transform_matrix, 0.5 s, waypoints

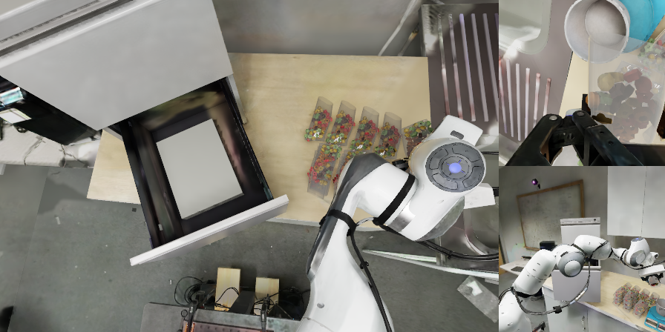R 635 -560 244, 29 -33 -90, -13 92 -38, 60. Camera 438 -208 952, 24 12 -96, 3 -99 -11
matrix: -0.947 -0.132 0.293 0.635 -0.229 0.917 -0.327 -0.560 -0.226 -0.377 -0.898 0.244; gripper: 0.060

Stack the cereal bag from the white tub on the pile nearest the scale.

matrix: -0.924 0.208 0.319 0.624 0.173 0.976 -0.135 -0.515 -0.340 -0.070 -0.938 0.209
